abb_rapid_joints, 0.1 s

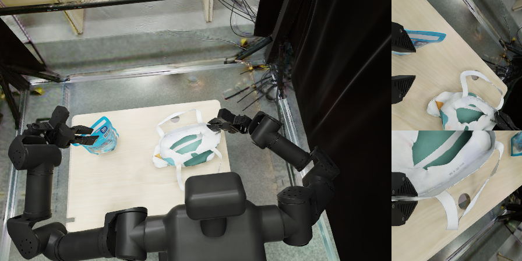R joints -30 -45 46 -107 -26 42 31, 492 -66 81, 31 61 -73, 92 -39 6, 6. L joints 5 73 27 -108 15 54 -86, 415 438 294, 29 -45 -85, -79 -62 6, 37. Camera -19 38 1340, 36 -2 -93, -10 -99 -2
T_ROB_R: MoveAbsJ [-30.3,-44.8,45.8,-106.5,-26.5,42.3,30.9], vmax, fine, tool0;
T_ROB_R: g_MoveTo 6.3;
T_ROB_L: MoveAbsJ [4.9,72.7,27.2,-107.8,14.8,53.7,-85.8], vmax, fine, tool0;
T_ROB_L: g_MoveTo 36.7;

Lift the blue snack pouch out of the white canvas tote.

T_ROB_R: MoveAbsJ [-30.8,-45.3,45.9,-105.9,-26.2,41.5,31.9], vmax, fine, tool0;
T_ROB_R: g_MoveTo 0.0;
T_ROB_L: MoveAbsJ [9.2,72.9,31.6,-110.4,16.0,55.3,-85.4], vmax, fine, tool0;
T_ROB_L: g_MoveTo 0.0;
